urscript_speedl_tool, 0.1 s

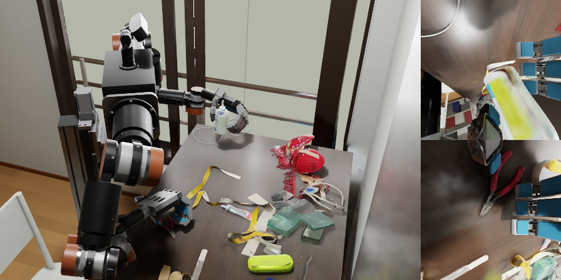R -165 1298 1330, 22 96 -20, -94 15 -31, 33, tips -99 -62 138, -104 -118 139, -69 -120 127, -43 -137 124. L 47 1152 1823, -47 57 -68, 88 33 -33, 47, tips -101 58 140, -107 128 140, -77 139 137, -41 138 124. Camera 1316, 0 56 83, 100 0 0

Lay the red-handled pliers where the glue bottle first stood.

speedl(in_tool([0.000, 0.000, 0.000, 0.00, 0.00, 0.00]), a=5) # right
rq_move(196) # right
set_thumb([0.000, 0.000, 0.000]) # right
set_index([0.000, 0.000, 0.000]) # right
set_middle([0.000, 0.000, 0.000]) # right
set_ring([0.000, 0.000, 0.000]) # right
speedl(in_tool([0.000, 0.000, 0.000, 0.00, 0.00, 0.00]), a=5) # left
rq_move(176) # left
set_thumb([0.000, 0.000, 0.000]) # left
set_index([0.000, 0.000, 0.000]) # left
set_middle([0.000, 0.000, 0.000]) # left
set_ring([0.000, 0.000, 0.000]) # left
